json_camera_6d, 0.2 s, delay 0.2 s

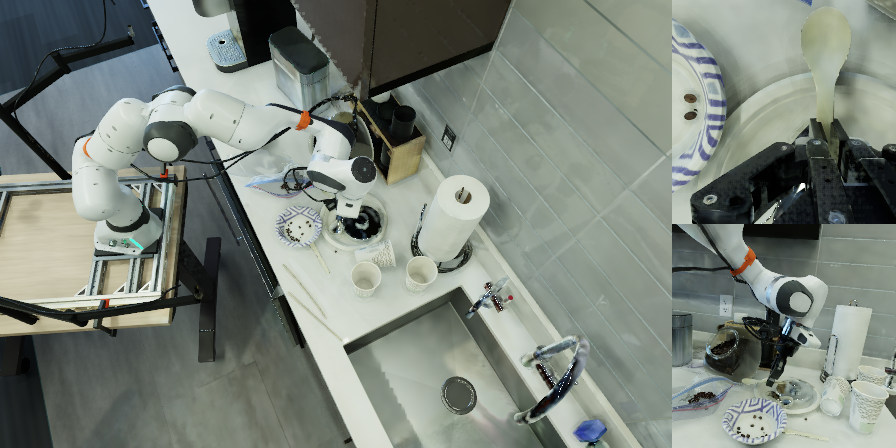R 12 -67 1444, -17 20 96, 80 -54 26, 10. Camera 1307, 0 -46 -89
{"arm": {"position": [0.012, -0.067, 1.444], "rotation": [-0.569, -0.820, 0.070, 0.804, -0.536, 0.258], "gripper": 0.010}}

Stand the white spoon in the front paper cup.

{"arm": {"position": [0.019, -0.067, 1.357], "rotation": [-0.663, -0.688, 0.295, 0.749, -0.609, 0.261], "gripper": 0.000}}
